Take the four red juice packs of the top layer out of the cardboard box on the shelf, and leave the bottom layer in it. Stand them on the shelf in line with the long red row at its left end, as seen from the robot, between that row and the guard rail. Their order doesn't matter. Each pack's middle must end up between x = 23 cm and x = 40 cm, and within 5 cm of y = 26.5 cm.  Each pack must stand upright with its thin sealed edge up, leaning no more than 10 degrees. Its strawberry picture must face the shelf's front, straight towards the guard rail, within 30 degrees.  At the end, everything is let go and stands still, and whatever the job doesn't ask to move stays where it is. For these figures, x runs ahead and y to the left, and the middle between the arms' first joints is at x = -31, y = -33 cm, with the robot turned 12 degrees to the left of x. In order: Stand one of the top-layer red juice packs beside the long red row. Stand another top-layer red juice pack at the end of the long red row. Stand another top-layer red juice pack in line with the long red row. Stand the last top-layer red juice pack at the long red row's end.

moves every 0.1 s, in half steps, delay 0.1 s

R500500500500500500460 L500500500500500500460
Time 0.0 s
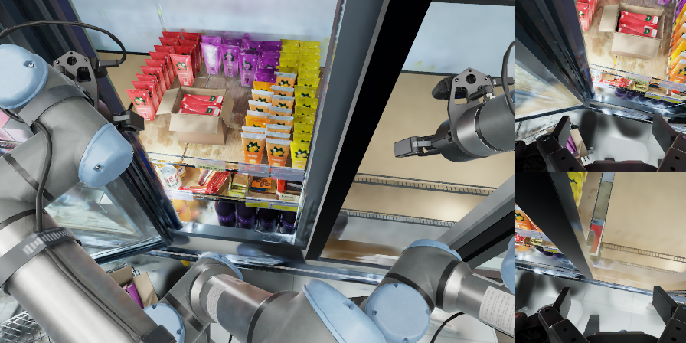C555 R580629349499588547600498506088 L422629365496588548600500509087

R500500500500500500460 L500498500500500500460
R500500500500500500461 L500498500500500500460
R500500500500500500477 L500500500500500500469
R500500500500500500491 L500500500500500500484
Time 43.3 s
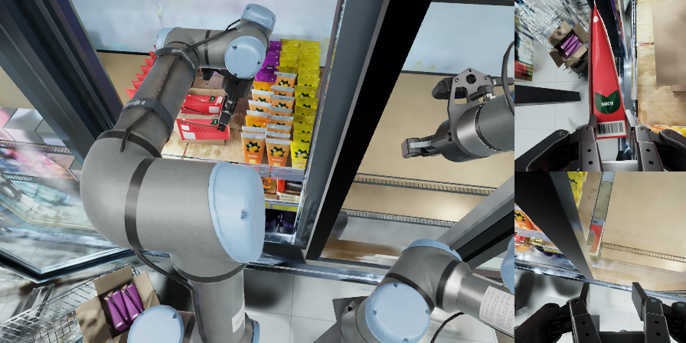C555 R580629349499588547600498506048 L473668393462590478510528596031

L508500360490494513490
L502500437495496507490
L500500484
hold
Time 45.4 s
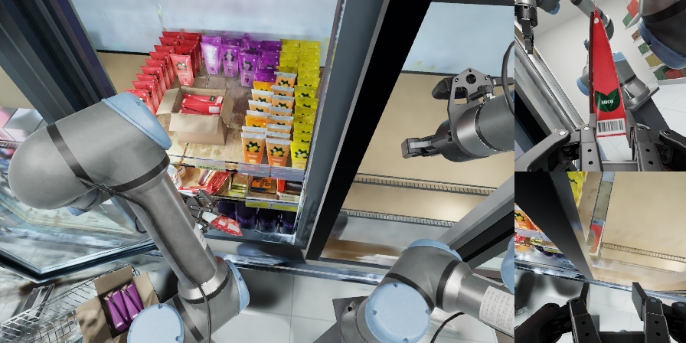C555 R580629349499588547600498506048 L473696346593478472482539410031

L467484567420442472490
L467490553438458476490
L476496533462476485490
L488498516483490492490
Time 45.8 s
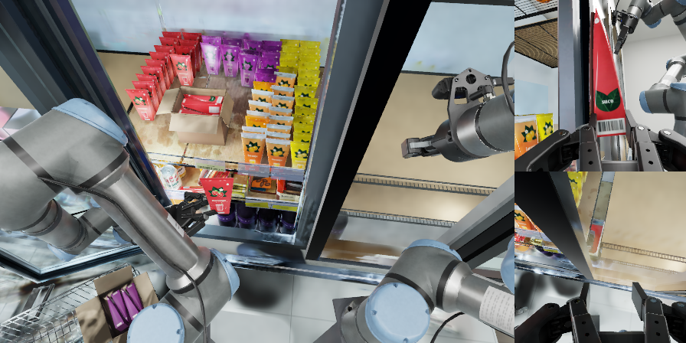C555 R580629349499588547600498506048 L467694356592461511512502401031

L499500504
hold
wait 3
R496502503500494498500
R483504506501480494500
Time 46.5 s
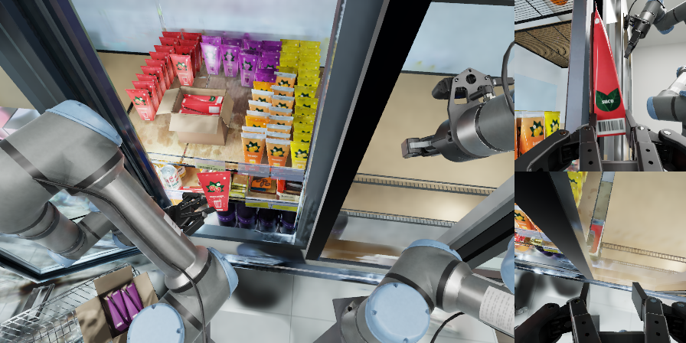C555 R580629349499588547600498506048 L467694357590460515515497401031

R467510512502460486500
R452514517503444479500
R444516518507434475500
R438518516507430475500
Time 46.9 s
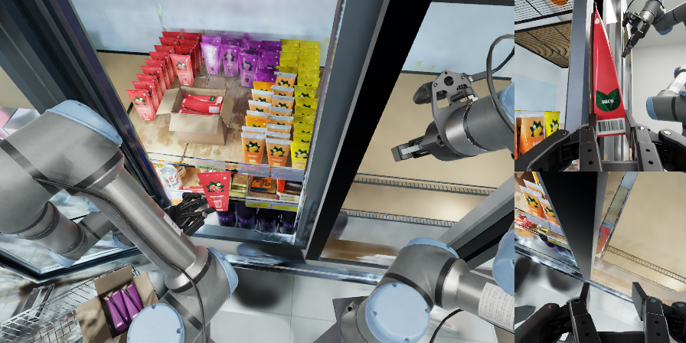C555 R574631351495588548595489531048 L467694357590460515515497401031

R441516514507434477500
R453514510506446481500
R469510506504466487500
R484506502503484494500
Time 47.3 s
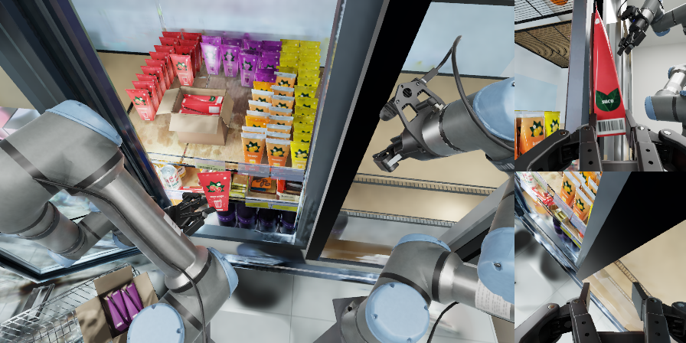C555 R565633353488587548574476563048 L467694357590460515515497401031

R496502501
hold
hold
hold
